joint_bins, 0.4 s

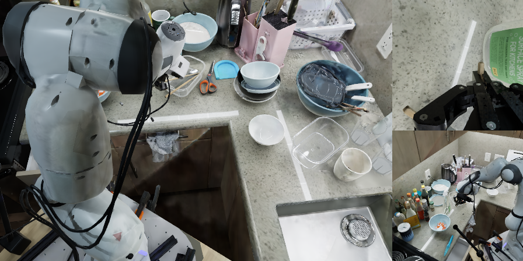R joints -7 15 27 -133 36 157 21, 522 232 80, 9 39 -92, 52 77 38, 7. Camera -38 -272 880, 47 27 -84, 49 -87 0

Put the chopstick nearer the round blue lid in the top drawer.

128 128 128 128 127 128 129 0
